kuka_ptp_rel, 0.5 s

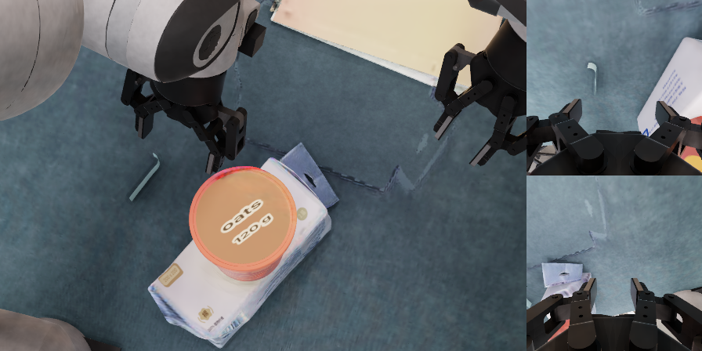R joints 25 2 -18 -134 15 110 -21, 380 -150 161, -45 17 -88, -42 -91 4, 40. L joints 12 -4 -28 -151 -5 123 -44, 297 158 106, -42 7 -91, -22 -98 2, 85. Camera 72 -11 903, 27 8 -96, 28 -96 0

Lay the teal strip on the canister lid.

L: PTP_REL {A1 0.91, A2 -3.51, A3 1.70, A4 -13.50, A5 0.68, A6 21.30, A7 7.59}
